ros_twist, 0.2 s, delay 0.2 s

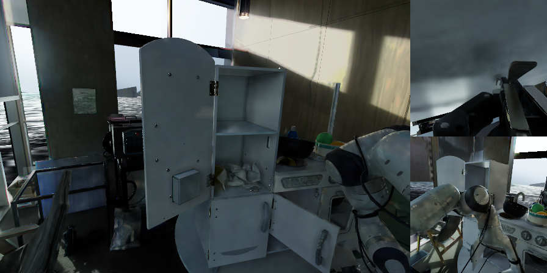R 414 -186 27, 62 55 -56, -50 83 26, 9. Camera 56 496 746, 87 -45 -22, -45 -89 3

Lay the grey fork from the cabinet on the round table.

twist: {linear: {x: -0.001, y: -0.001, z: -0.003}, angular: {x: 0.00, y: 0.00, z: 0.00}}
gripper: {position: 0.000}
